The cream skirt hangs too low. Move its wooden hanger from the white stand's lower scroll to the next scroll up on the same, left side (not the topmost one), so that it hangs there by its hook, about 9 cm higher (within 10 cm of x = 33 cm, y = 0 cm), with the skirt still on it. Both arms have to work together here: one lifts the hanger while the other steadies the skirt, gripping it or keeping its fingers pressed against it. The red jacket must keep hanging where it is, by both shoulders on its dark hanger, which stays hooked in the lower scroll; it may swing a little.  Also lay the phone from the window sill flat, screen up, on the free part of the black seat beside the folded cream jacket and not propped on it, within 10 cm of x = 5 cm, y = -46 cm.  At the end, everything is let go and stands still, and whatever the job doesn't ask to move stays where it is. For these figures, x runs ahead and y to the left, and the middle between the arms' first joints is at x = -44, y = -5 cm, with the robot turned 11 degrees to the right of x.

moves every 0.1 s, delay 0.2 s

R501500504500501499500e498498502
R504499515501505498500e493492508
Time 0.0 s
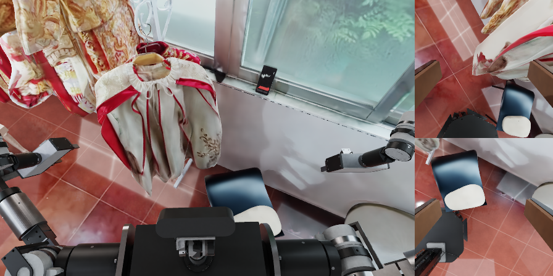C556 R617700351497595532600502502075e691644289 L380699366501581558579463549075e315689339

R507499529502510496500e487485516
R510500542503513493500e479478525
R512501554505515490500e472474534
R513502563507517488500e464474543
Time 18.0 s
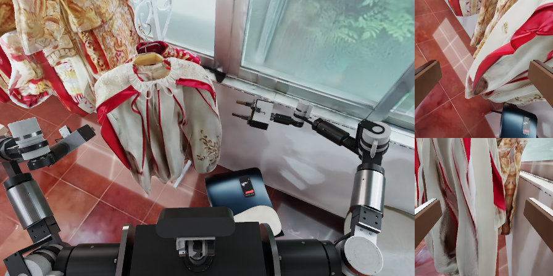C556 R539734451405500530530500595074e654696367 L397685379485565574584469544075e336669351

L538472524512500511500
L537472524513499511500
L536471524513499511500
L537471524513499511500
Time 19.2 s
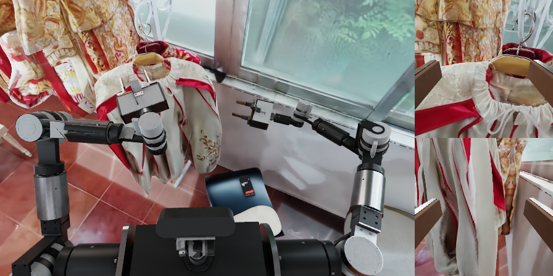C556 R539734451405500530530500595074e654696367 L445646413463499593593492537075e390639352

L529477518510498508500
L522483513507499506500
L511492507504500503500
L502499501e504496495
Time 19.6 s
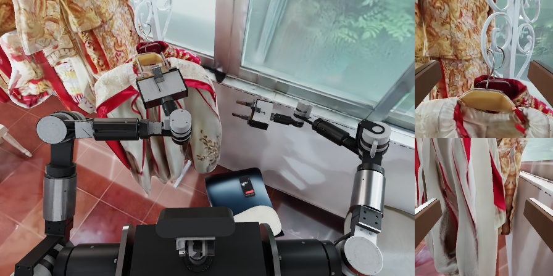C556 R539734451405500530530500595074e654696367 L459635423463479590593499538075e404638349

Le502495496
hold
hold
hold
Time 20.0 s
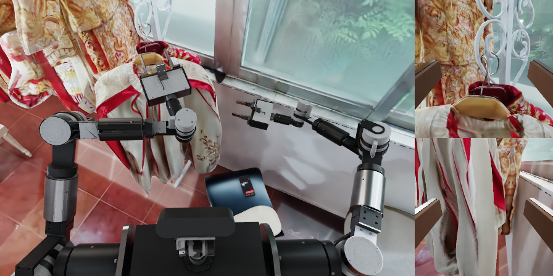C556 R539734451405500530530500595074e653696368 L460634424463476590592500538075e407637348

R483500506e487502507
R445498518e456506520
R417496521500501500500e435508526
R431497512e446506518
R470498503e477503507
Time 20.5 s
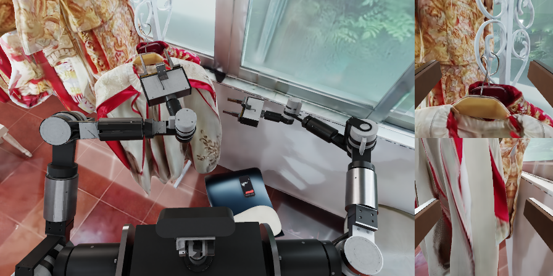C556 R523733457405500532532500595074e644697372 L461634424463476590592500538075e407637348

R495500500
hold
hold
hold
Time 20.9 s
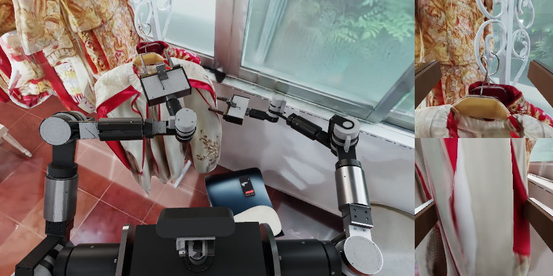C556 R510733458405500532532500595074e632698375 L461634424463476590592500538075e407637348

hold
L495502519e495506506
L482507561e485519518
L469514588e478528526
L470515569499500500500e481524520
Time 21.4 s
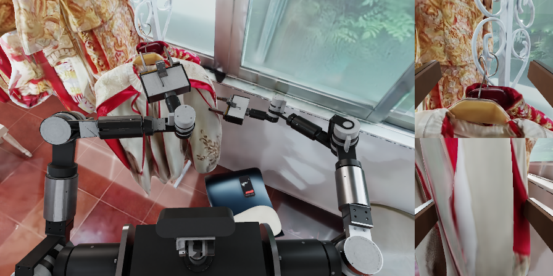C556 R510733458405500532532500595074e632698375 L459634432464476590593500537075e405639350

L485508528e490510508
L496502504
hold
hold
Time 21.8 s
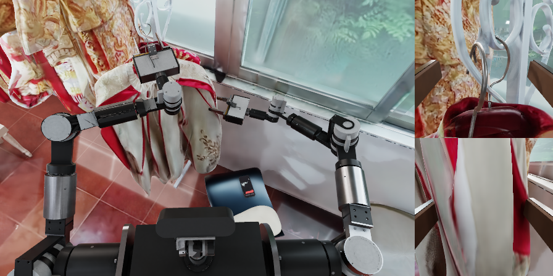C556 R510733458405500532532500595074e632698375 L450638454464476590593500537075e399646356

hold
R500500500500500500494 L500500500500500500460
R500500500500500500494 L500500500500500500460
R500500500500500500488 L500500500500500500460
R500500500500500500488 L500500500500500500461
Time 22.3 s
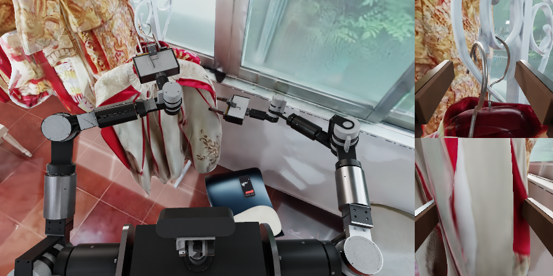C556 R510733458405500532532500595070e632698375 L450639454464476590593500537046e399646356

R500500500500500500488 L500500500500500500478
R500500500500500500488
R500500500500500500488
R500500500500500500494
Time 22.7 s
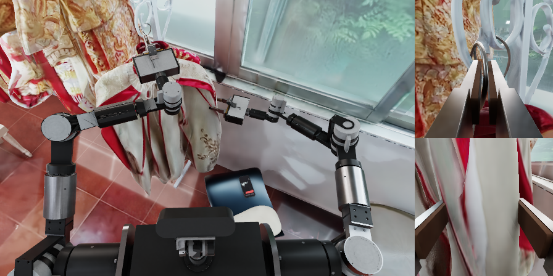C556 R510733458405500532532500595056e632698375 L449638454464476590593500537005e399646356

R500500500500500500494
R500500500500500500494
R500500500500500500504
hold
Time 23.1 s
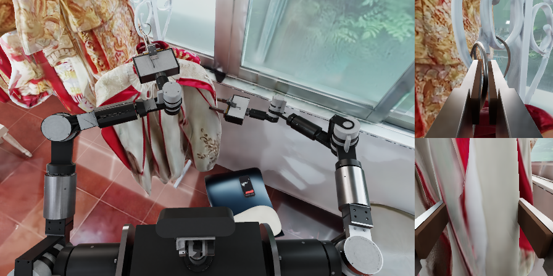C556 R511733458405500532532500595055e632698375 L449638454464476590593500537005e399646356

hold
hold
R503494496 L503495496
R506488491 L506489491
